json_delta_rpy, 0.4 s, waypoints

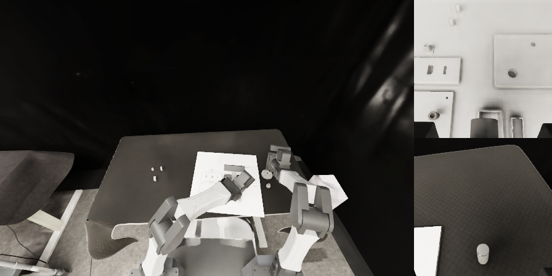R 488 -349 57, 80 -16 -58, -19 -98 0, 38. L 324 -91 80, 65 -7 -76, -12 -99 -1, 29. Camera -58 20 865, 70 0 -72, -2 -100 -2

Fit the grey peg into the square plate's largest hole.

{"right": {"position": {"x": -1.3, "y": -0.2, "z": 3.2}, "rotation": {"roll": 0.4, "pitch": -0.2, "yaw": 0.6}}, "left": {"position": {"x": 2.9, "y": -9.0, "z": -16.8}, "rotation": {"roll": -1.0, "pitch": -1.0, "yaw": 0.4}, "grip": 0.00}}
